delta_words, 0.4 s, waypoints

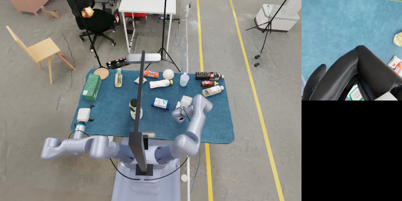R 262 1174 625, -32 94 13, 36 0 93, 92, tips -24 76 135, -35 156 140, -32 79 89, -45 82 71, -59 81 57. L -451 1100 513, 28 85 45, 5 -48 88, 92, tips -1 76 137, 13 156 144, 18 81 91, 33 83 75, 50 82 65. Camera 1274, 0 87 50, 100 0 0

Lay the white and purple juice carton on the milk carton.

R right 3 down 29 tipaway 0 open 6t500501500i500500500 L right 0 open 5t500501500
